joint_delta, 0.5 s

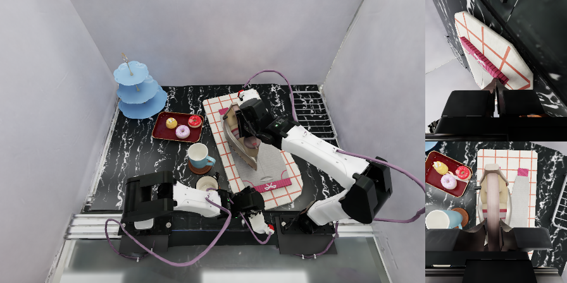R joints 42 86 72 -29 19 16, 332 -73 193, 73 21 -65, 29 -96 2, 26. L joints -84 104 52 4 -16 73, 119 -112 43, 34 -62 -71, -35 62 -70, 0. Camera -124 33 850, 51 2 -86, 0 -100 -3

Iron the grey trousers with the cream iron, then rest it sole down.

R433481453565458462474 L501501503488506497500
